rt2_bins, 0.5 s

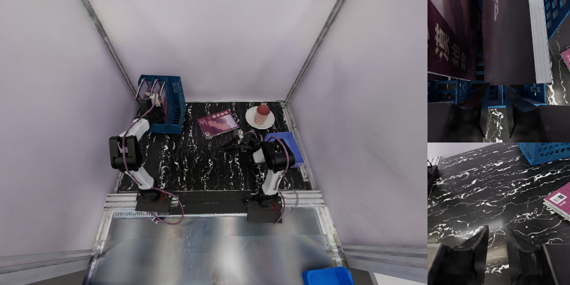R 282 -68 105, 13 99 -5, 98 -13 -17, 23. L 473 329 156, 82 -7 -57, -2 -100 9, 21. Camera -189 -31 975, 50 2 -86, 5 -100 1

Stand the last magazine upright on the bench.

0 131 131 125 129 166 106 187 90 113 141 128 131 117 194
